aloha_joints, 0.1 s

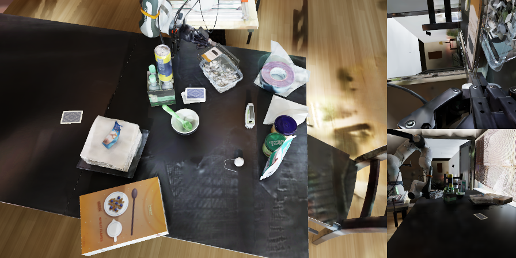R joints -11 50 -24 -148 86 76 80, 308 53 104, 47 88 -6, -9 -2 -100, 4. Camera 1186 -33 950, -46 0 -89, -1 100 0
[-0.198, 0.869, -0.421, -2.575, 1.508, 1.325, 1.401, 0.04]

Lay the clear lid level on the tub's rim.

[-0.181, 0.832, -0.425, -2.610, 1.537, 1.350, 1.400, 0.00]
